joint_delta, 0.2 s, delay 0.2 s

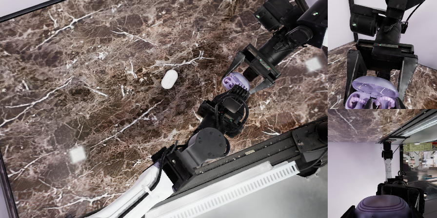R joints 27 93 64 -52 -70 101, 212 -135 193, -32 89 -34, -94 -33 3, 65. L joints -75 108 65 34 -15 -6, 190 -124 216, 50 -85 -16, -85 -51 8, 28. Camera 126 91 766, 17 -7 -98, -37 -93 0

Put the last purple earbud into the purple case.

R500500500500500500496 L500500500500500500515
